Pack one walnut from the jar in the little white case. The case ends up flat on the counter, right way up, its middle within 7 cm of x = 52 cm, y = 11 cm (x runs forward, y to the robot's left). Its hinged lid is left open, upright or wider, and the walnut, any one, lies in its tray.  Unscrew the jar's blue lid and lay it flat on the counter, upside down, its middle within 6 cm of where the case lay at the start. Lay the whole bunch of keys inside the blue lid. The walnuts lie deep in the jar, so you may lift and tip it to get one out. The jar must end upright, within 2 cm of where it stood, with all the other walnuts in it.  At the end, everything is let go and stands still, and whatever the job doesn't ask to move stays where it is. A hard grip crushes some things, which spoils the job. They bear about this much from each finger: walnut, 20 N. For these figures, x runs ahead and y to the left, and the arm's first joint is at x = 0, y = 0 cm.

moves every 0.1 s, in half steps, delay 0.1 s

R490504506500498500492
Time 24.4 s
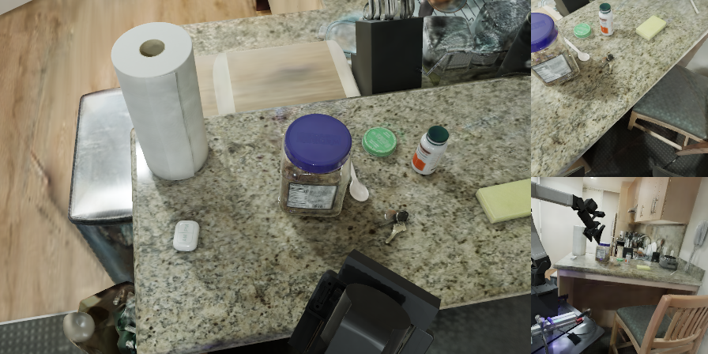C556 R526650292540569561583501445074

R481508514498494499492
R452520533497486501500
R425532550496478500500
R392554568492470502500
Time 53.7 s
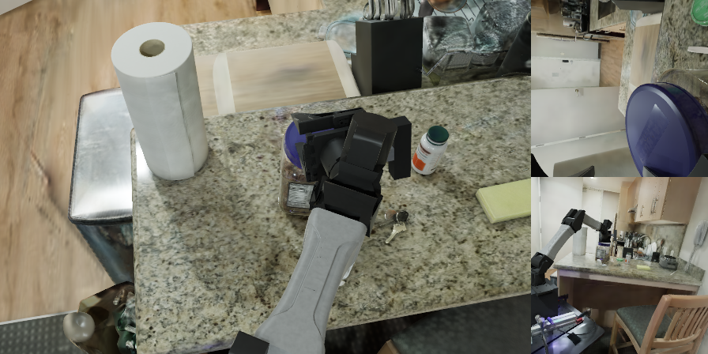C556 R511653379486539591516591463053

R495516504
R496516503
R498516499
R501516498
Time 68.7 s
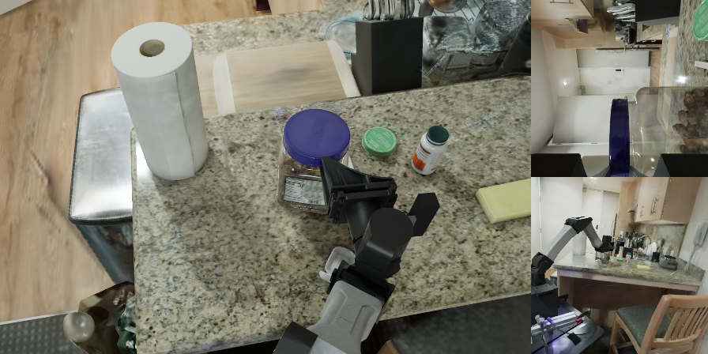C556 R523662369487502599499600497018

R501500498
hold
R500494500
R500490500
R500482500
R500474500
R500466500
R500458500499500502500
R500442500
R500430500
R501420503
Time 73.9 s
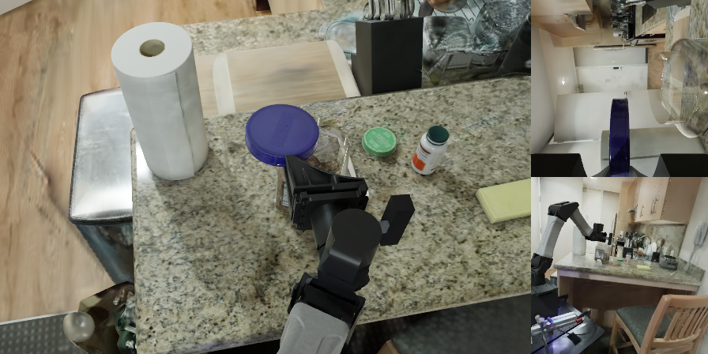C556 R504642354488505599497600495018

R426478439488512493500
R422502430467510486500
R421520423450508479500
R426528418438508471500
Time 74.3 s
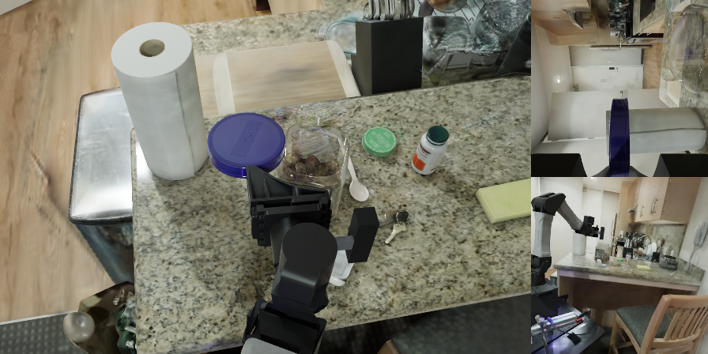C556 R490637344489514598503599486018

R433540415430506466500
R440544422426498460500
R447540423427492455500
R460542428429478447500
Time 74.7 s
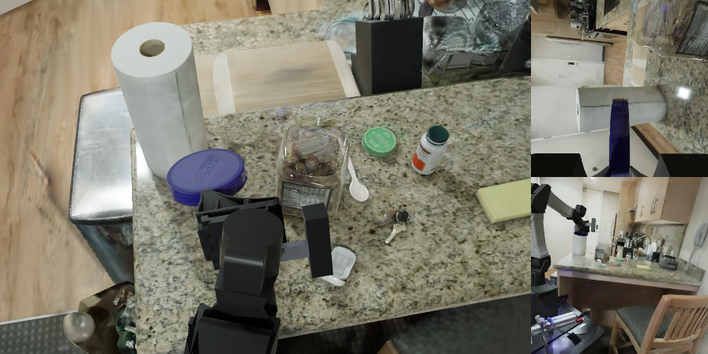C556 R476638334491544589520589458018

R470548431429466443500
R489564446428456440500
R502586455424452440500
R507594458427446437500
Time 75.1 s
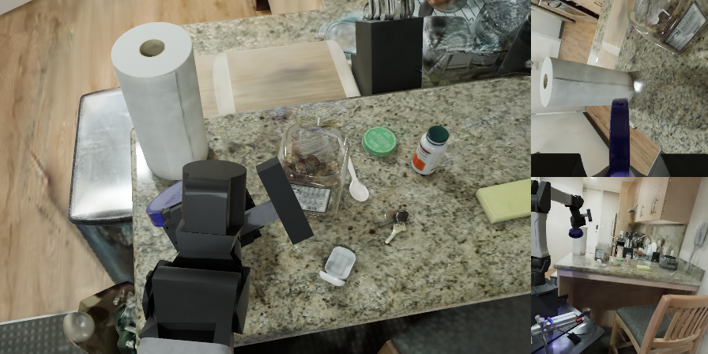C556 R472639330490569572550566444018

R509582459433440436500
R508564465446432436500
R509550475457426437500
R510544482469420440500
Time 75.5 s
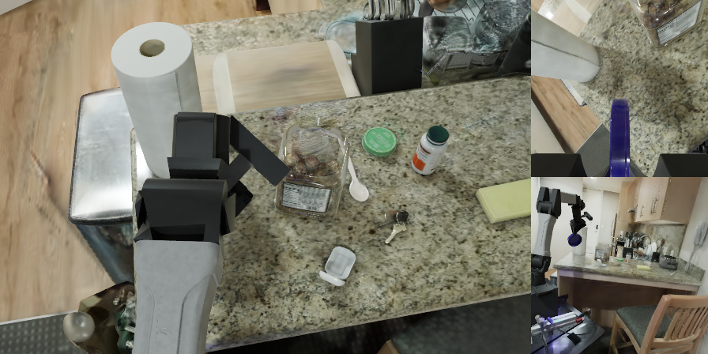C556 R471648329494587549581533452018

R512542491480416441500
R512538495487412445500
R511532504495410447500
R511528513501408448500
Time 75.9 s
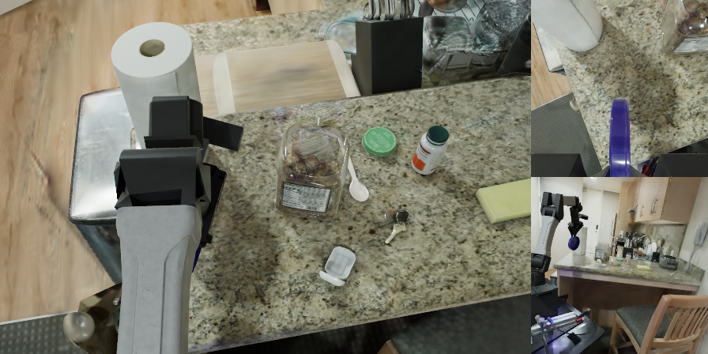C556 R471653327497591540599508489018

R511526517505408450500
R508528527511410447500
R505524537521412445500
R499508547535416444500
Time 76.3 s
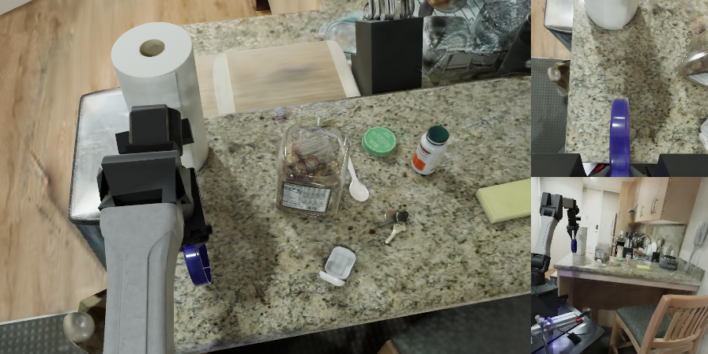C556 R471661327499593536593488534018

R495484554551418444500
R491466566567424444500
R486458572576428444500
R481458576583434445500
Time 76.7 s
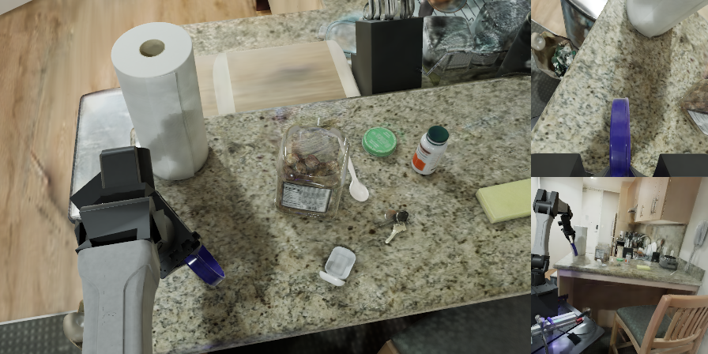C556 R469666327503586551566461564018

R477460576586438447500
R478462570587448450500
R476460564589456455500
R474460559587468461500
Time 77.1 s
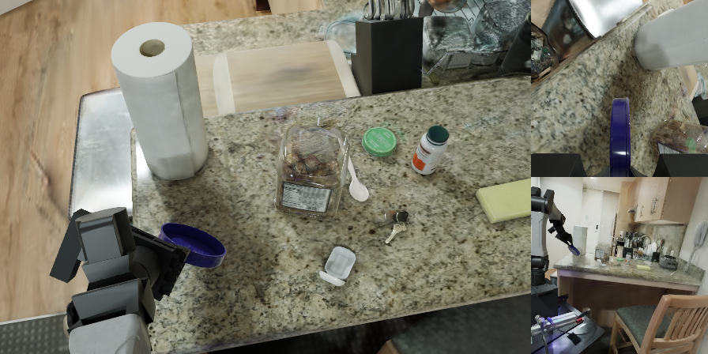C556 R466674330501569573532431565018

R474460552586476467500
R473460545585484474500
R475466541581490476500
R477490533569494478500
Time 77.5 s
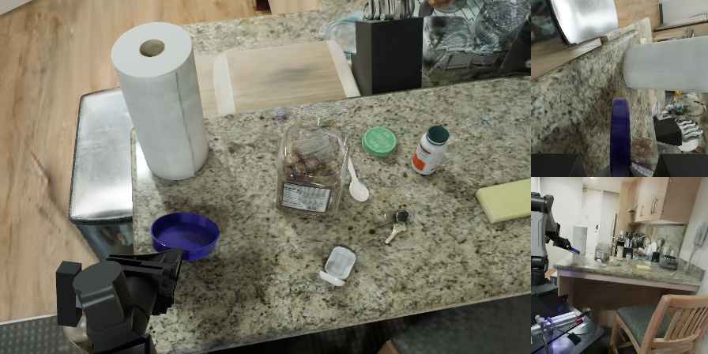C556 R463678334498544590511411544018

R482512520554494480500
R488510509540496485500
R493504505530498491500
R494482506524502497500
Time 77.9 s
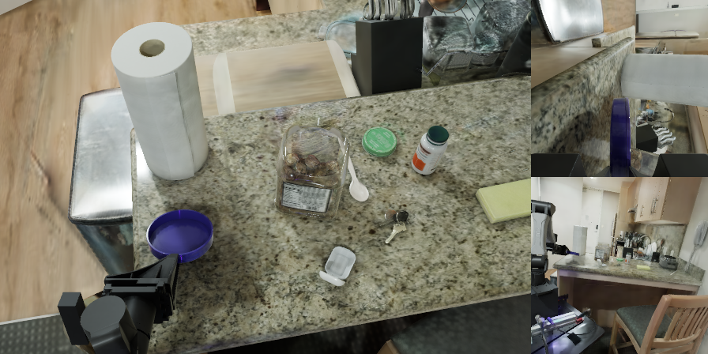C556 R461687335498532595500405532018

R497476505521502500500
R499478502513504501500
R500488500509504500500
R501494498507504499500
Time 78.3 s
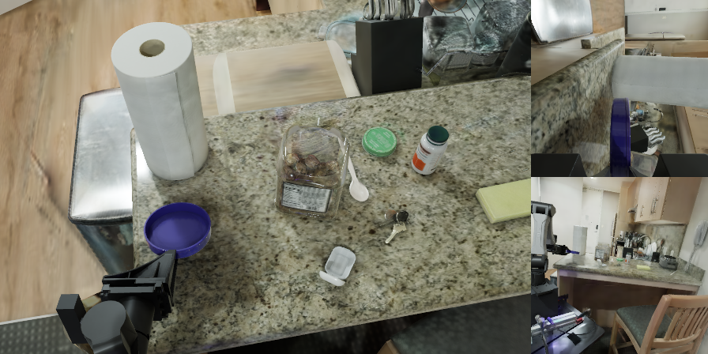C556 R460685336497527596500404527018

R499494497507502499500
R499498497
R502502496
R502504496
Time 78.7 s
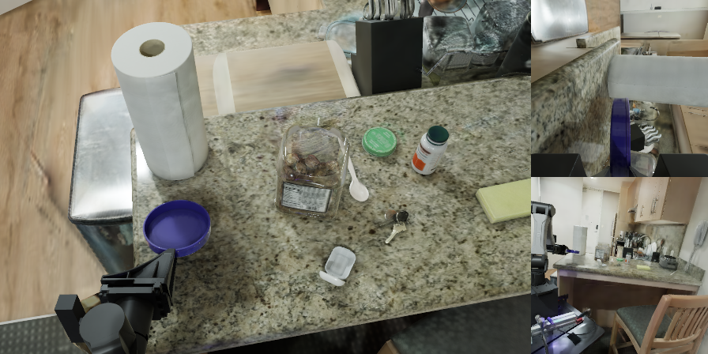C556 R460684336498524597500403524018

R501502498
hold
R499504502
R498508504502500501500
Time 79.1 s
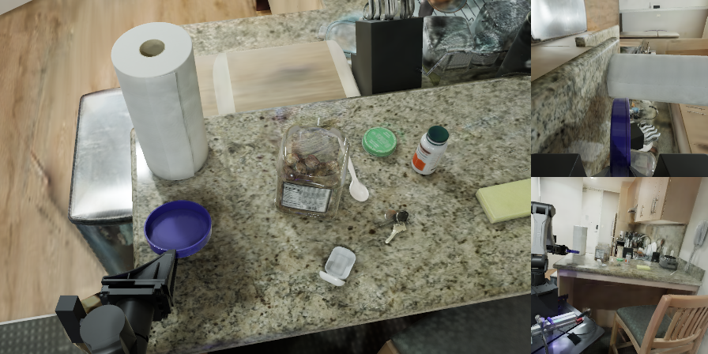C556 R460684336499523597500403523018

R498518504
R499520506
R499520506
R498514508
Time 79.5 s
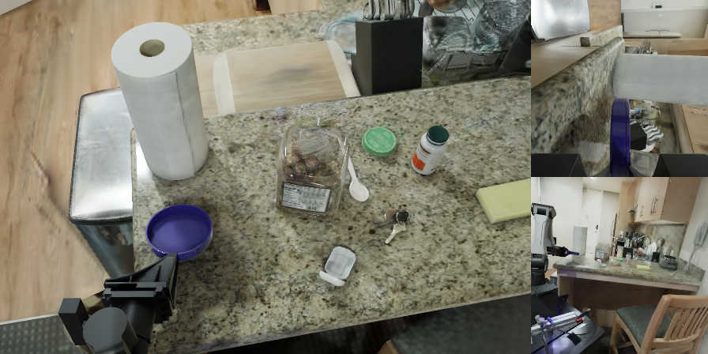C556 R460688336499524597499403524018

R499512511
R499512511
R498512512
R497510514
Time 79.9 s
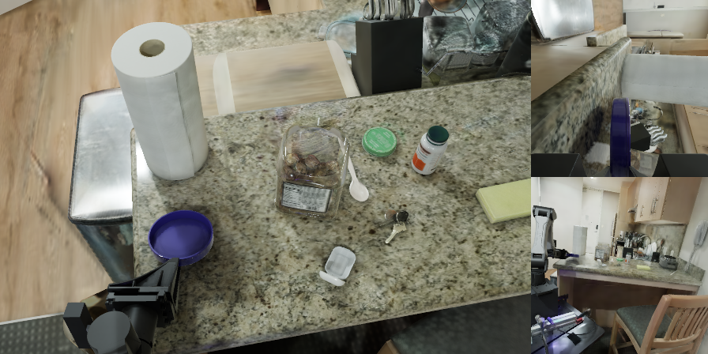C556 R460693335499525597499403525018

R499508515504500502500
R498504517
R499502515
R499500513
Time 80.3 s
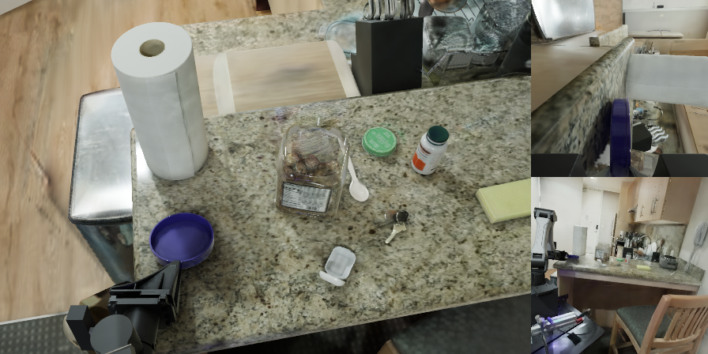C556 R460695336499523597499403523019

R500500512
R500500512
R500500512
R500500512
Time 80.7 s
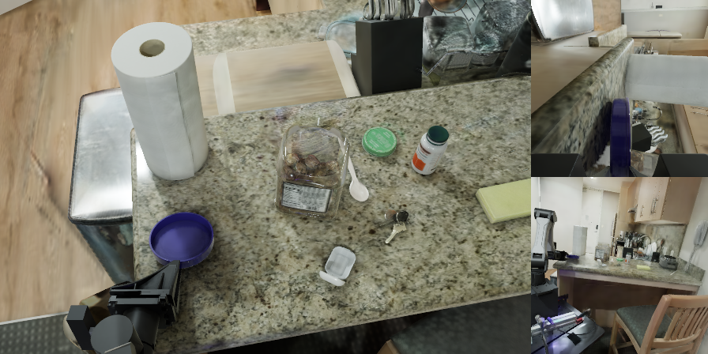C556 R460695336499523597499403523019

R499500511
R499500506
R498502504
R500504500
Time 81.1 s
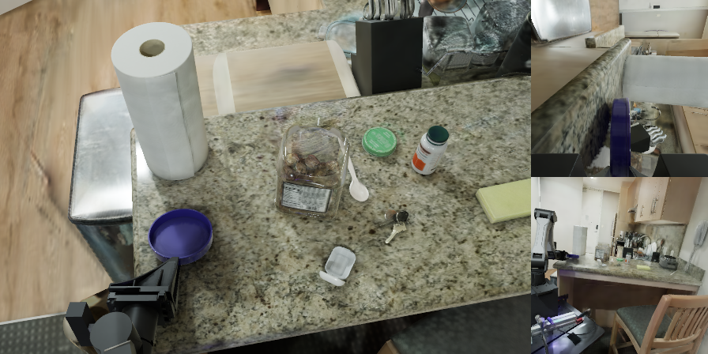C556 R460695337499522598500402522019

R500504500
hold
hold
hold
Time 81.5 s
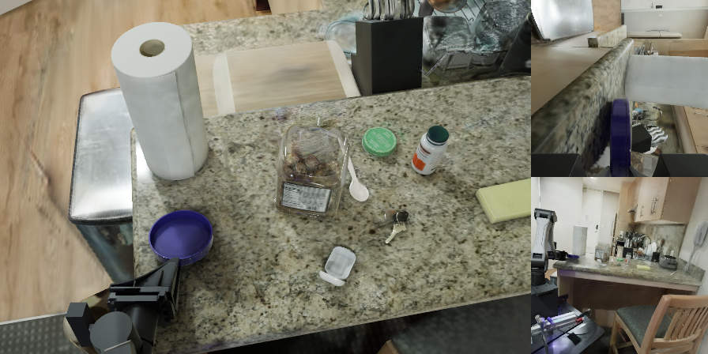C556 R460695337499523597499403523019

hold
R502498501499500502516
R502498501499500502516
R500498500499500502511
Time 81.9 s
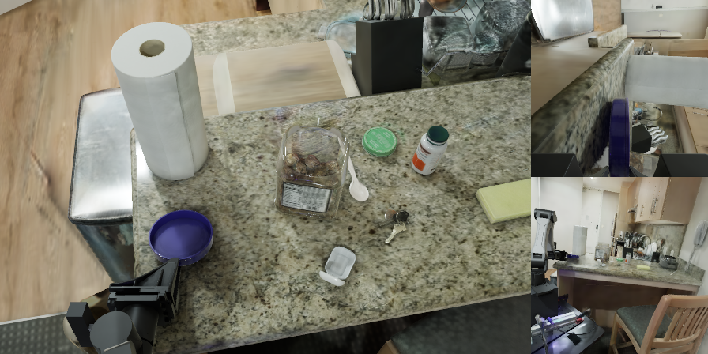C556 R460696337499524597499403524037

R499494502
R499492502
R499492502
R499490502
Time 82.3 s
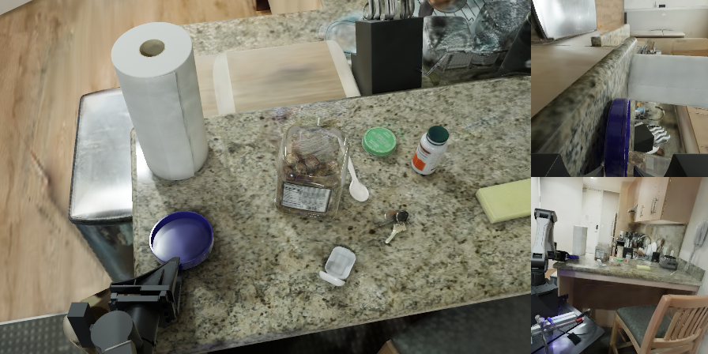C556 R460696337499525597499403525033

R499506497491500500500
R499520493480500498500
R501524489463500496500
R503528486450500495500
